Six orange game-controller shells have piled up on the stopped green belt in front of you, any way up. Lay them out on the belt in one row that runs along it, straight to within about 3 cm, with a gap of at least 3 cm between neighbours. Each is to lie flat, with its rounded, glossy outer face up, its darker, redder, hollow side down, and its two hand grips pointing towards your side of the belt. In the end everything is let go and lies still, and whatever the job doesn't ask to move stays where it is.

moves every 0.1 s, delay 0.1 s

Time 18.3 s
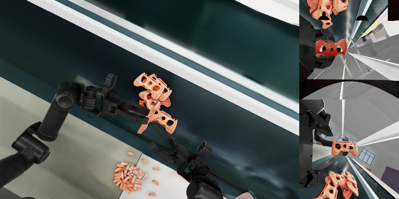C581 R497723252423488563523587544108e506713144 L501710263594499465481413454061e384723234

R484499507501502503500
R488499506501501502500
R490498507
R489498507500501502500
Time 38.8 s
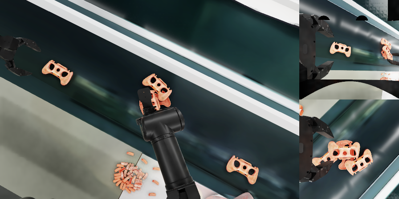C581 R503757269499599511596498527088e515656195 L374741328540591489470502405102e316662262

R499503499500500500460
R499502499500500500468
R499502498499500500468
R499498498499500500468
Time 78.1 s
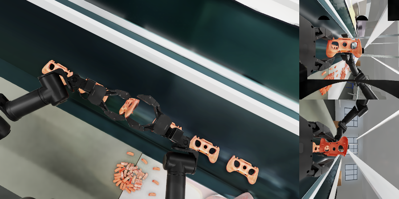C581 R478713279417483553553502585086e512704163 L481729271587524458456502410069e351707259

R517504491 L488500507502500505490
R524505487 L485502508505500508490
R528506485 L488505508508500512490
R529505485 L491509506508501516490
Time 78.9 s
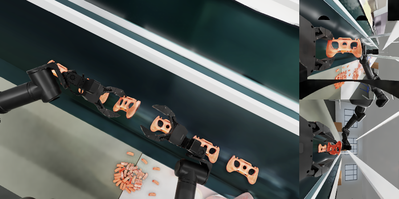C581 R495716268417483552553503585086e515702159 L472737276572559465455501411069e348697267

R531499487 L493509503509501517490
R531499487 L494509503509501517490
R530498488 L494510503509501517490
R529498488 L494510503509501517490
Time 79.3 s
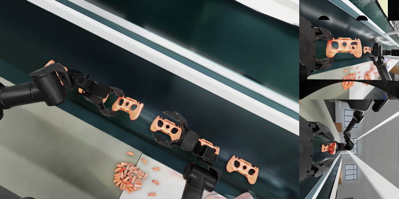C581 R506716262417483552553503585086e517700158 L469742278554580474455501411069e355692272

R522498492 L494510503509501518490
R516499495 L494510503509501518490e532488510
R508499498 L494510504509501518490e533487509
R503499500 L493512504509501518490
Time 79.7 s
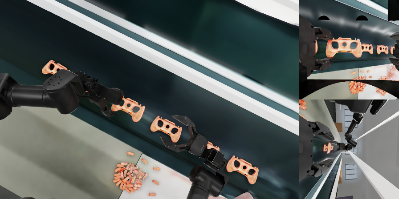C581 R513716258417483553553503585086e518699159 L465747279531594485454501411069e367687276

R500498501 L493512506509501517490
R500498501 L492512506509500517490
L493516506507500514490
L496518504505501510490
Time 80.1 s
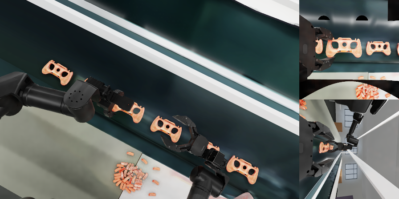C581 R513716258417483553553503584086e518699159 L462753281508600496453500412069e380681278

L496515504503500506490
L498511502
L499510503
L500510501
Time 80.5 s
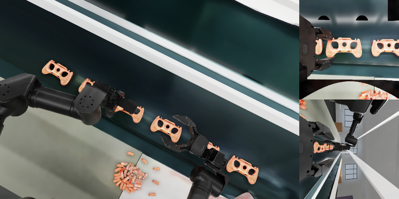C581 R513716259417483553553503584086e518699159 L461759282501600500453500412069e385681277

L501508500
L501506501
L500506501
L500504501
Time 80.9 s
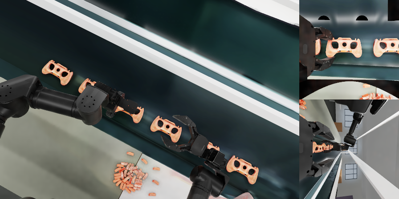C581 R513716259417483553553503584086e518699159 L461762282500600500453500412069e385683277

L501504500500500500533
L501505501500500500533
L501503501500500500530
L500501501500500500514
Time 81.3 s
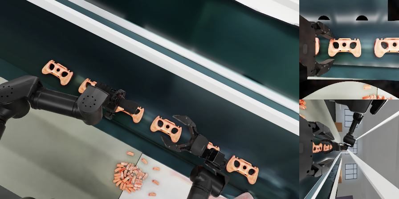C581 R513716259417483553553503584086e518699159 L461764282500600500453500412093e385684276

hold
hold
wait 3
L500495501
L500490501
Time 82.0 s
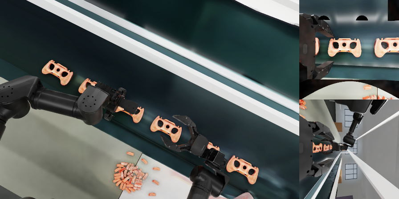C581 R513716259417483553553503584086e518699159 L461764282500600500453500412102e385683276

L501477501
L500468500
L501462501
L501462501
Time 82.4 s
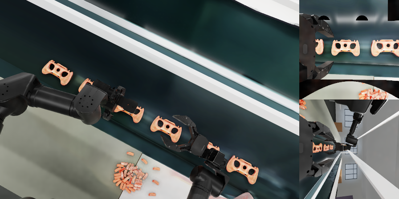C581 R513716259417483553553503584086e518699159 L461755282500600499453500412102e385679278

L501470501
L500479501
L499491500
L500496500
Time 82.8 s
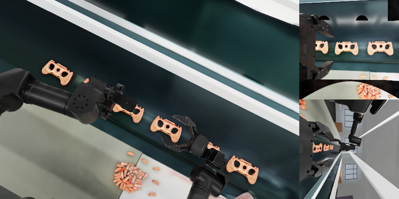C581 R513716259417483553553503584086e518699159 L461744282501600500453500412102e385672280

hold
hold
hold
hold
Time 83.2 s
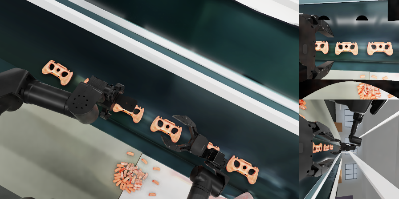C581 R513716259417483553553503584086e518699159 L461744282500600500453500412102e385672280

hold
hold
hold
hold
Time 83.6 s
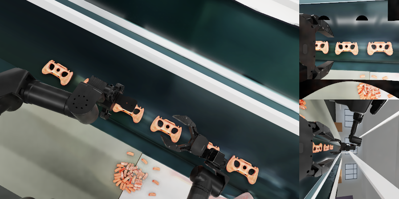C581 R513716259417483553553503584086e518699159 L461744282500600500453500412102e385672280

hold
hold
hold
hold
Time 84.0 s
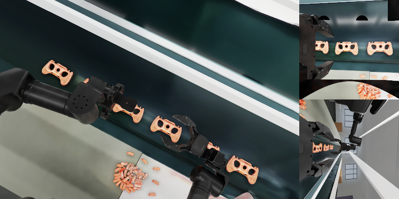C581 R513716259417483553553503584086e518699159 L461744282500600500453500412102e385672280

done
